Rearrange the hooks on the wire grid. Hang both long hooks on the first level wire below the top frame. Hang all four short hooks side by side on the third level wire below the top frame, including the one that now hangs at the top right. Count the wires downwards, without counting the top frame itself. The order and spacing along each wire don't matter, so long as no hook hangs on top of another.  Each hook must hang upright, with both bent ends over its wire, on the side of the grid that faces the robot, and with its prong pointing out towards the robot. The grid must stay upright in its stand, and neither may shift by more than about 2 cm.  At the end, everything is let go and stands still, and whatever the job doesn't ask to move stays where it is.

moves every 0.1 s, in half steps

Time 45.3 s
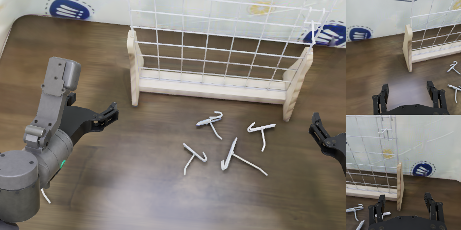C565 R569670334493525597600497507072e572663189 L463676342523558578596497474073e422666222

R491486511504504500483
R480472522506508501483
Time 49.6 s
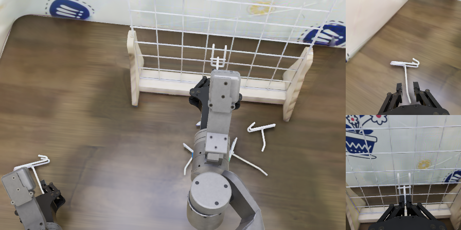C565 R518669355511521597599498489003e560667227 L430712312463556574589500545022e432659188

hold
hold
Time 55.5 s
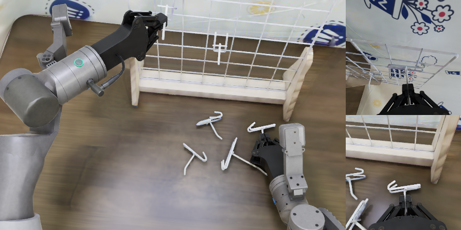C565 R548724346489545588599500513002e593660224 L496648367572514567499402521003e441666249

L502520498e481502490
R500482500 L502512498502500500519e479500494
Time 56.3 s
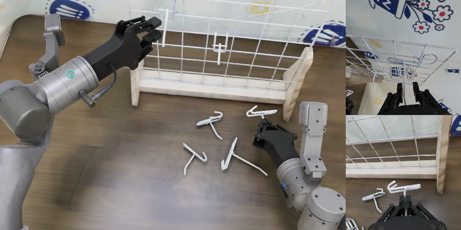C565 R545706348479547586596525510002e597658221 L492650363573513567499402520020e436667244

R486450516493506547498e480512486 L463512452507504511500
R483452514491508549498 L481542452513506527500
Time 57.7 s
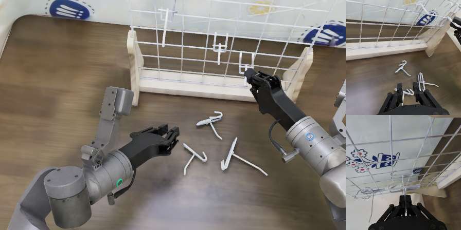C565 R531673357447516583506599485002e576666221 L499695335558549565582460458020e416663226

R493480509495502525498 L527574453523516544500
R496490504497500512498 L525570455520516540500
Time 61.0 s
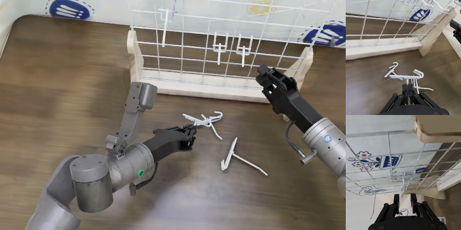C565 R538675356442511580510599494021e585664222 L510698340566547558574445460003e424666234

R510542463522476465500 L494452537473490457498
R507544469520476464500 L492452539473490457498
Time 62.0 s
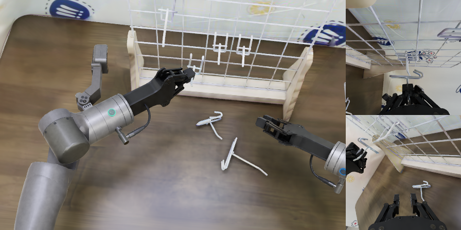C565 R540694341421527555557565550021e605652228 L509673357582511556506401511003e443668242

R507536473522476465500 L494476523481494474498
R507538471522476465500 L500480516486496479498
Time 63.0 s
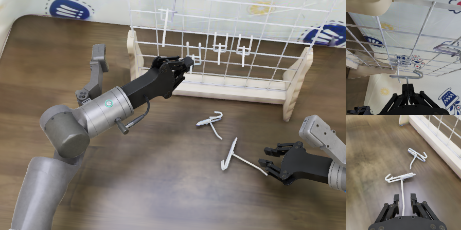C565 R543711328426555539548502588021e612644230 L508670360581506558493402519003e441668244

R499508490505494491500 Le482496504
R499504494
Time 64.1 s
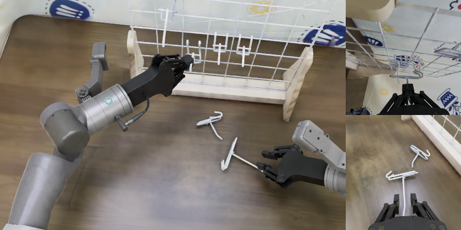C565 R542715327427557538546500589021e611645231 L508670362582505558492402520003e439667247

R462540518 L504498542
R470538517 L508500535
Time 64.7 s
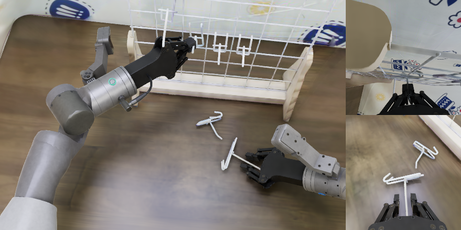C565 R536724330427557538546500589021e604650236 L510670370582503557490403520003e440663255

R498506504500500500479 L500520500
R498502502500500500479 L502522500504502500498
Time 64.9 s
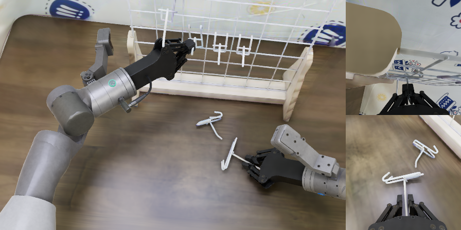C565 R536725330427557538547500589007e603650236 L510672371582502557490402519003e440663256

R498498502500500500490 L502520498
L500518498502500502498
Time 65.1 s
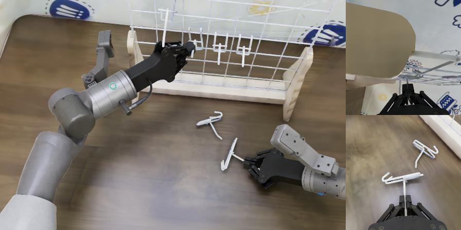C565 R536725330427557538547500589003e603650236 L510673371582502557490402517003e440663256

R500480502 L500510498502500502520
R500460502 L500506498500500500520
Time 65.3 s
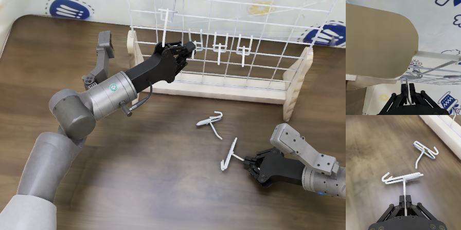C565 R536722330427557538546501589003e604649236 L510674371582501557490402517013e439663256

R501432506499502506498 L493504495500500500514
R501416506495506511498 L487504489
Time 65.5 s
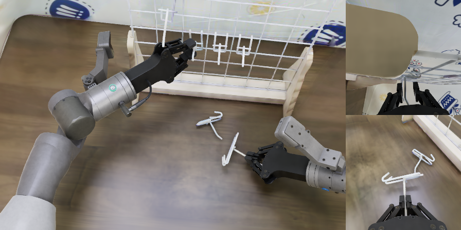C565 R536715331426556538548503588003e607648234 L509674370582501557490402516021e439663255

R503418514484514524498 L478504482
R504428518476520535498 L472504479
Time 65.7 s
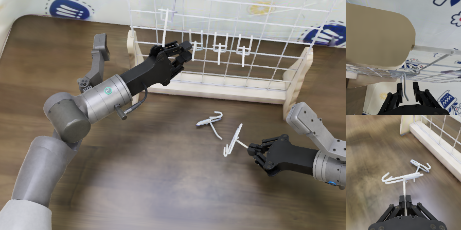C565 R536707332423550539552515584003e608647233 L507674368582501557490402516021e437664254

R506440519474522537498 L461508470503502506500
R506442519474522537498 L454512463509506509500
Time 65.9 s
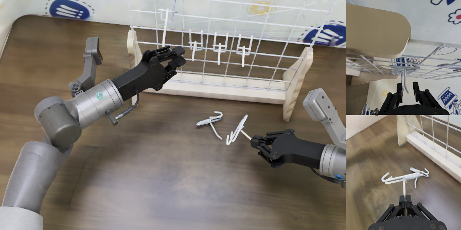C565 R536700334419543540555531577003e608647233 L503674365583502556492401514021e434664251

R506442519474522537498 L473526469522512520500e449488497
R506440519474524537498 L496538478531518531500e454478521
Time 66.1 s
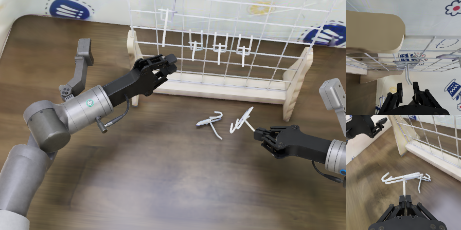C565 R537694336418537543556546568003e607648231 L500677362585503552501400504021e429663251

R504440518472524537498e484522480 L510542483534522535500
R504442518474522537498e480524480 L511536487536522532500
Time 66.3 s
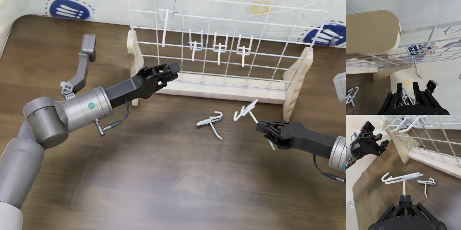C565 R538690337417532546555558560003e606650230 L501680361588507547511401494021e427661254

R504438520474522537498 L511536487536520532500
R506440517474522537498 L511536487536520532500
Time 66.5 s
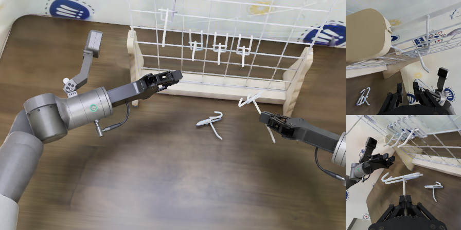C565 R538682340417524551549574546003e604652227 L503685359590512541524406475021e424657258

R504438518474522537498 L511536487536520534500
R504442518474522537498 L511538487536520534500
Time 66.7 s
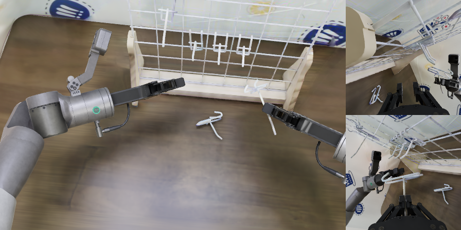C565 R539676342419518555542584534003e601655225 L504688358591519536533414461021e422655260

R504438518474524537498 L511536487536522532500
R506438517474524539498 L511536487534522533500
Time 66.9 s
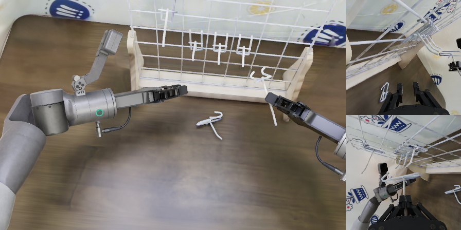C565 R539670344422514561532592521003e597658223 L505692357591525532539425447021e421653262

R506436517474522539498 L509536487536520532500
R508440517474522537498 L511536487536520532500
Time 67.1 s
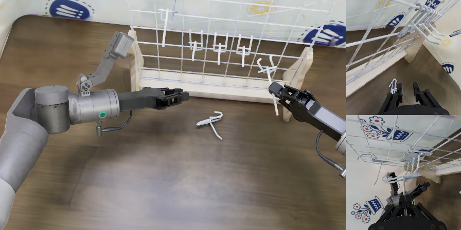C565 R540664346425510566520598509003e591661221 L506696356590532529544438435021e420651264

R506436517476524537498 L512534485536520534500
R506438517474524537498 L513532487538522532500
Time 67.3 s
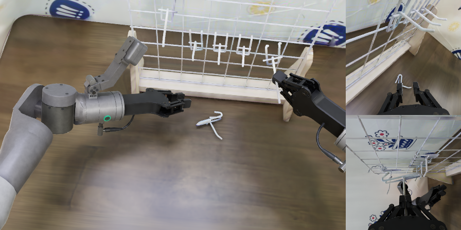C565 R540658348430507571507600497003e586664220 L507700354587540528545454424021e419650265

R506442515476522537498 L510534485536522532500
R506444515477520533498 L510536485536520532500
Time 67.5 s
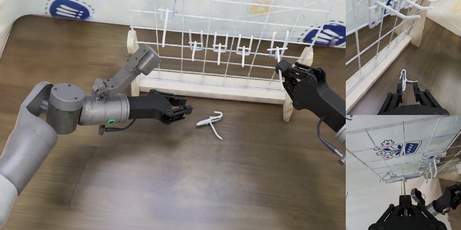C565 R541653349436505576493599487003e582665219 L508704353584547527544470415021e418649266

R503456512483516526498 L511530487535520530500
R503464508490512519498 L511530487531520529500
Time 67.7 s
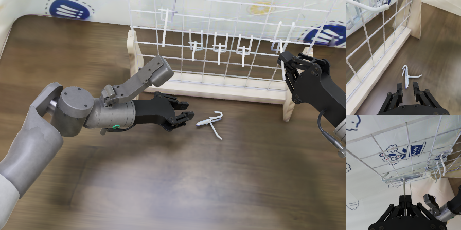C565 R541649351439504579484597482003e579666219 L509707352581553527540487409021e418648266

R502482504493506511498 L509522491524514522500
R502492502e480504504 L507516491518510516500
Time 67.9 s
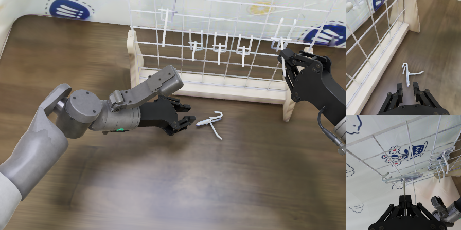C565 R541648351440505580481596480003e577666219 L509709351578556528536497407021e417648267

R504498502e482504502 L504510496509506509500
R504496502
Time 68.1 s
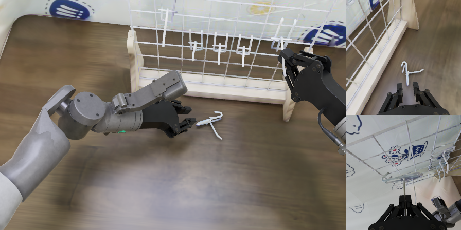C565 R541647351440504580481596481003e576667219 L510710351577557528534500406021e417647267

R504498502
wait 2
R504498520 L519516504
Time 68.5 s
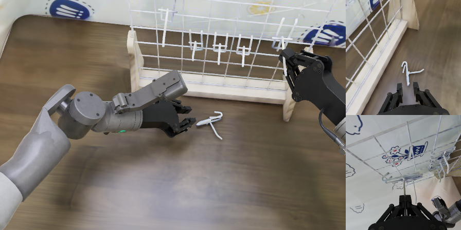C565 R542647351441504580481596481003e576666220 L510710351577557528534500406021e418648267

R504500538502500500498 L535534508
R502498540 L537542506
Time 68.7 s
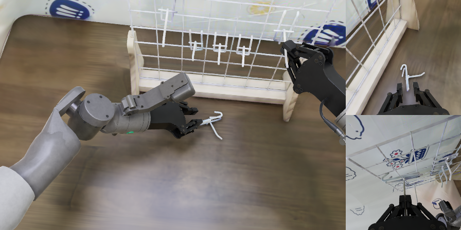C565 R542647355441504580481596481003e576666224 L514714351577557528534500406021e422649268

R500498536 L529542507
R501498528 L517538506
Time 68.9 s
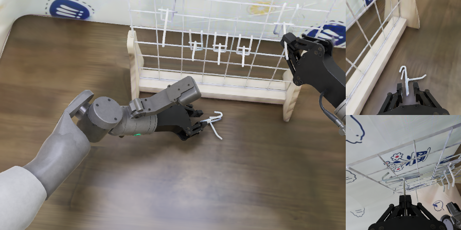C565 R543647359441504580481596481003e576665227 L517718352577557528534500406021e426650269

R500498520 L509530505
R497504512 L500522504
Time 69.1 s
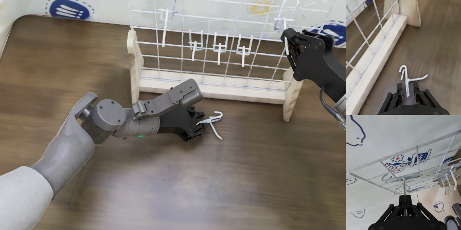C565 R543647361441504580481596482003e576665229 L517721353577557528534500406021e428650270

R497506506502500500498 L500516500
R496514502504500500498 L500508500500500500479
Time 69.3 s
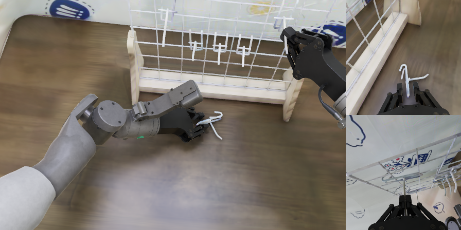C565 R543648361441503581481597483003e576665229 L517722353577557528534500406016e429651270

R496520500 L500504500500500500479
R496522498502500500498 L500502500500500500490
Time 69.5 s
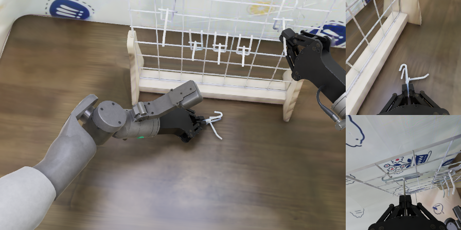C565 R543649362441502581481597484003e576665229 L517722353577557528534500406004e429651270

R498518498
R498512498500498500520 L500484498
